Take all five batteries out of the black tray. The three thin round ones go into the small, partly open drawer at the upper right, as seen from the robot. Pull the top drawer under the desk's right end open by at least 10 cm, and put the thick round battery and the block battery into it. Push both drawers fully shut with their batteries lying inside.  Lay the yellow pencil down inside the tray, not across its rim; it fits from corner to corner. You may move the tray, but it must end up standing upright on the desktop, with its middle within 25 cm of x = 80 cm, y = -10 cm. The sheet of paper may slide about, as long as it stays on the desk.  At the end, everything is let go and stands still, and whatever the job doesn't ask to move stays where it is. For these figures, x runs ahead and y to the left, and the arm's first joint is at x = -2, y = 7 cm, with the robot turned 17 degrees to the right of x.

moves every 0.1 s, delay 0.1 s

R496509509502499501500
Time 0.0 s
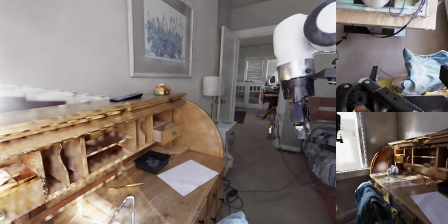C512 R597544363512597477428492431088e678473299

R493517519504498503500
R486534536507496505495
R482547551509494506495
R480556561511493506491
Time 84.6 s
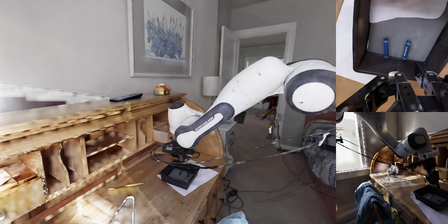C512 R515612453512594532405501531023e590503359

R495499509501510501500
R498495508501507501500
R499494506501506501500
R500495505501505501500
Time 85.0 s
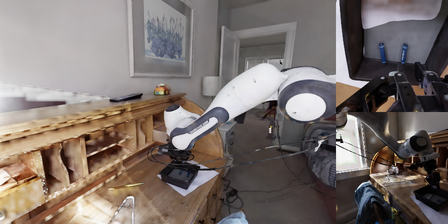C512 R513613454514594531407502537023e588508360

R500496505501505501500
R500497504501504501500
R500498502501503500500
hold
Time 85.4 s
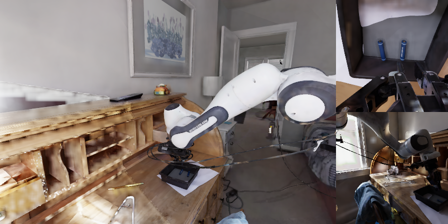C512 R513612455514594531409501540023e588508360

hold
hold
hold
hold
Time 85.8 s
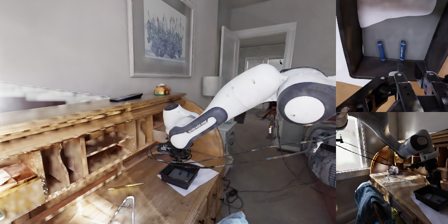C512 R513612455515594531409501541023e587509359

hold
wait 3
R500513503
R499526506
R501536510
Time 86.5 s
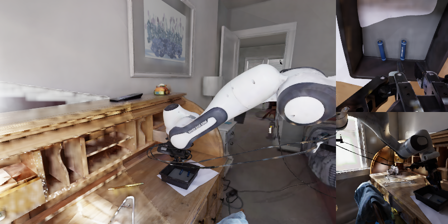C512 R513613455515594531409501542023e587510360

R501541514
R498536515
R496529514501498503500
R495522512500498504500
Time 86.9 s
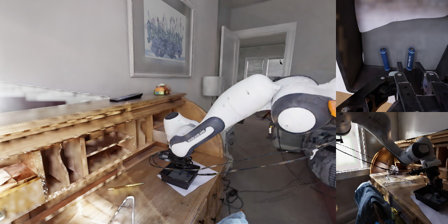C512 R516624457518594531410503542023e585515362

R494519509500498504500
R494513506500498504500
R494509505500498503500
R494505503500498503500
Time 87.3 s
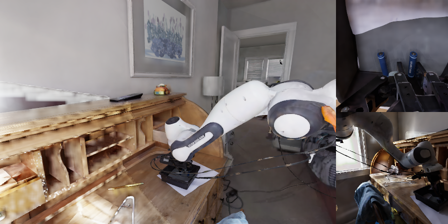C512 R517629459518593531410503543023e585519363

R493503503500498503500
R493502502500498503500
R493503502500498503500
R494503502500498503477
R495503502500498503477
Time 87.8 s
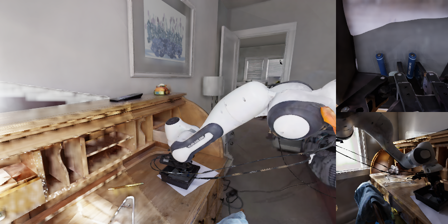C512 R516629460517594531409502542021e585519364

R497502502500498502480
R500502501499499501490
R501502500499499500491
R501501499499499500491
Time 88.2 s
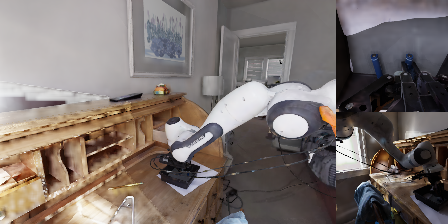C512 R515630460514594531409500542009e585519364

R501501499500499499491
hold
hold
hold
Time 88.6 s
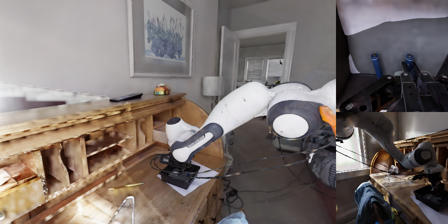C512 R515630460514594531409500541009e585519364

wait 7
R499489493
R497477487
R495459481
R495441477
R500424480500499499491
R505414485501497500491
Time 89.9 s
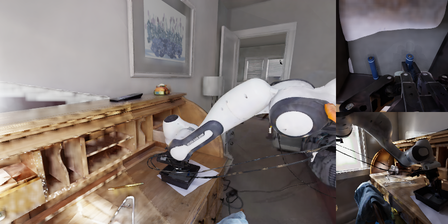C512 R510623456513594532408500538009e585516362

R515413496504485500491
R524418506506473500491
R530422512508464500491
R533426513508459501491
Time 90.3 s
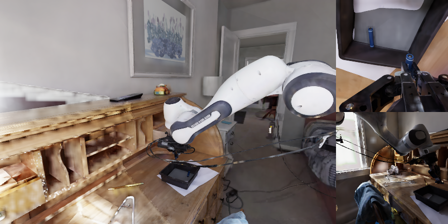C512 R509598458504591541401498516009e593500358

R533427512509457501491
R532426510509456502491
R525428513509456502491
R520429518509456502491
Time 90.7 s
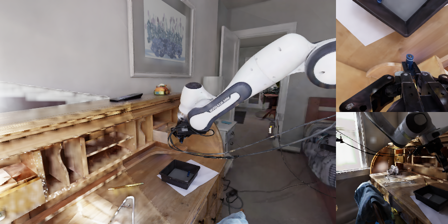C512 R515581465487587547403498478009e604488358

R505439532508460502491
R492450546508464503491
R476466559507472503491
R463479569506478503491
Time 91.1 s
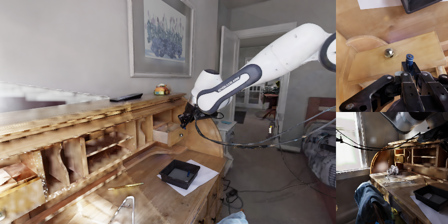C512 R517565474468584544420500441009e614484363

R454495572504483502491
R449506573503485502491
R451521561502490502491
R455528550502494504491
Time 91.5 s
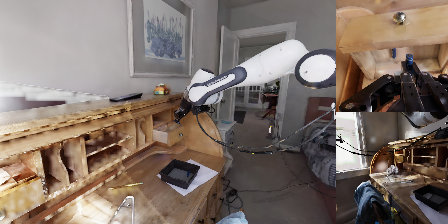C512 R508565490461583540432503427009e611496376

R461528538502497504491
R468530527501498504491
R477527519501499503491
R484522514
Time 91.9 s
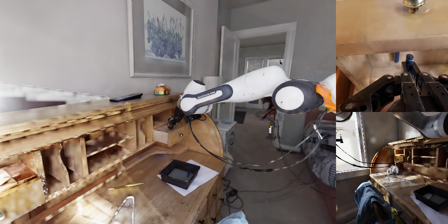C512 R499578499458582539434502425009e604515385

R489516510
R491511507
R493502506
R493496505
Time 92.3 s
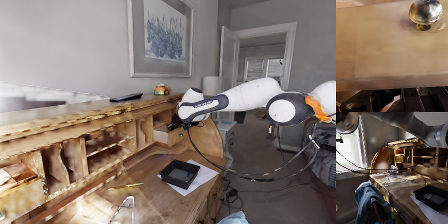C512 R497587501458582539434502425009e602524387

R495495504
R495495504
R496495504
R496495503
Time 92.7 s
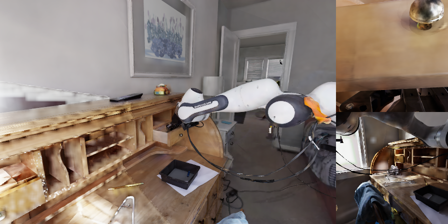C512 R497587502457581540434502425009e601526387

R496495503
R497495502
R498496502500500500514
R500497501500500500514
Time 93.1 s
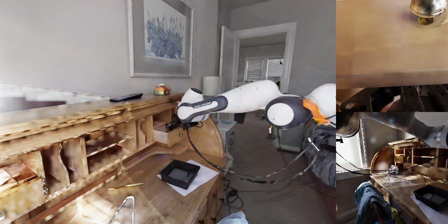C512 R496586502456581540435502424009e601527387

R501499500500500499514
R502500499500500499505
R502501499
R502501499
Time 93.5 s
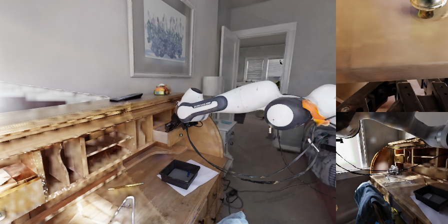C512 R495586503456580540435502424023e601528388

R502501499
R502500499
R502500499
hold
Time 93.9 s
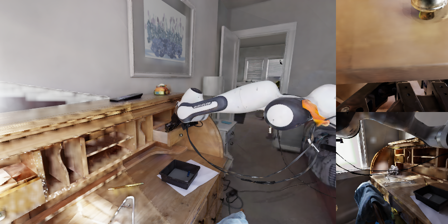C512 R495586503456580540435502424023e601528387

hold
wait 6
R501498499
R501498499
hold
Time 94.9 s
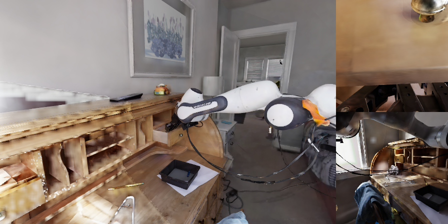C512 R496586502456581540435502424023e601527387

hold
hold
hold
hold
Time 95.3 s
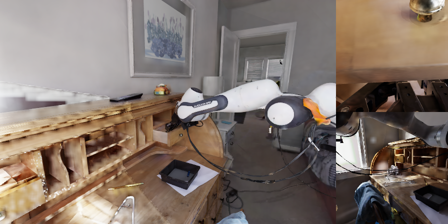C512 R496586502457581540435502424023e601526387

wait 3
R504485499
R508471496
R518448489
R528429482
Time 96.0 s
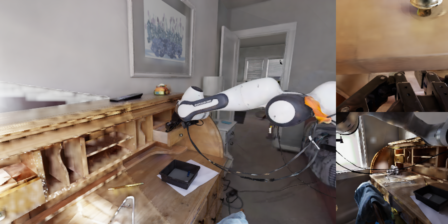C512 R497580502456580541434502425023e603520386

R540435470
R548448460
R560479443498499498500
R568505430498499498500
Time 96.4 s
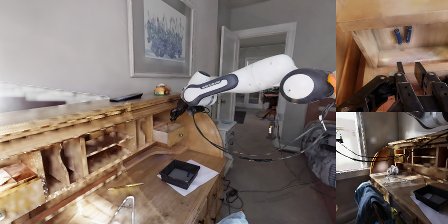C512 R505562499456579542433502426023e609503381

R570534419492506496500
R571565407485512493500
R556593410477523491500
R537595424475533491500
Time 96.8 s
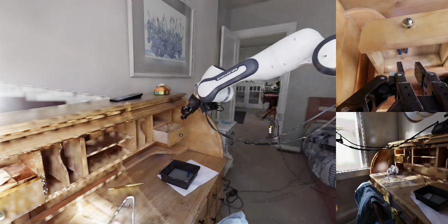C512 R525566479462584539425497434023e618484368

R513576448477538492500
R497561464478540492500
R489554476478540492500
R486554485479540492500
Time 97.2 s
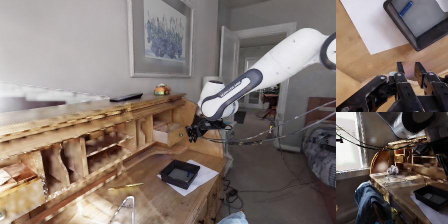C512 R530587463479594528407490465023e615483363

R482556490479540491500
R480559491479540492500
R478553494482534493500
R478545497486528494500
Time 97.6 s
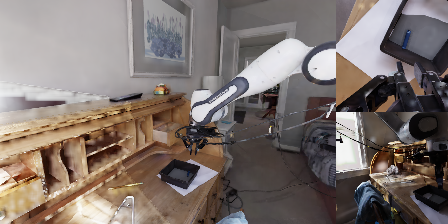C512 R530604455496600508401495512023e606491366

R480530501491518495500
R482517504495511497500
R484508505498505498500
R486503504499503498500
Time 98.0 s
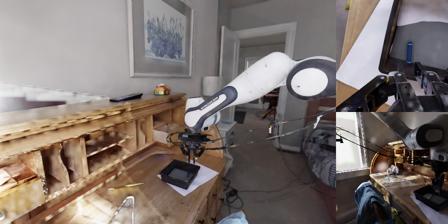C512 R528611454499600501404499527023e602498370

R487502503
R488503503
R488504503
R488503504
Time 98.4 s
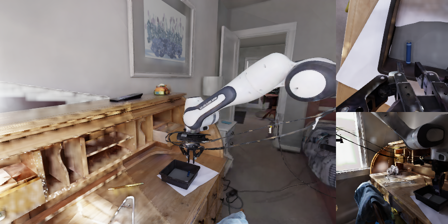C512 R528612454500600499404500528023e601500370

R489500505
R491496506
R495493505
R498493504
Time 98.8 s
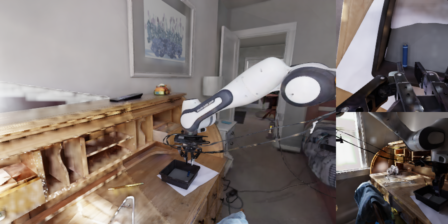C512 R525614454501600499404501529023e599503371

R501495502
R502498500
R503500499
R503500498
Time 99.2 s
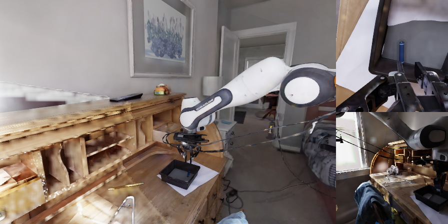C512 R524612456501600500404501529023e599503371

R503500498
R503500498
R503500498
R503500498
R502500498
R501499499
R501498499
R500498499
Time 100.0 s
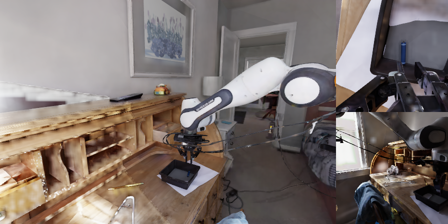C512 R525613455501600500404501529023e599503371

R500498499
R498511499500499501500
R497525500
R496537500
R494545503
R493543505
